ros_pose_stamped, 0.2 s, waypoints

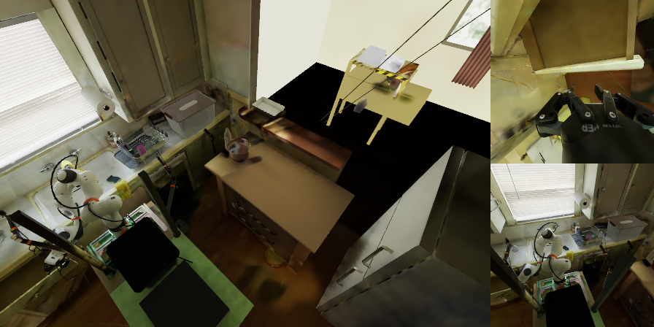R 48 472 -43, 4 62 -78, -18 -76 -62, 50. Camera -1226 -92 1649, 43 -48 -77, -74 -67 0
pose: {position: {x: 0.0476, y: 0.4724, z: -0.0431}, orientation: {x: -0.939, y: 0.090, z: 0.009, w: 0.331}}
gripper: {position: 0.0502}

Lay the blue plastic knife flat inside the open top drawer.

pose: {position: {x: 0.1386, y: 0.4166, z: -0.0050}, orientation: {x: -0.935, y: 0.220, z: 0.018, w: 0.277}}
gripper: {position: 0.0503}
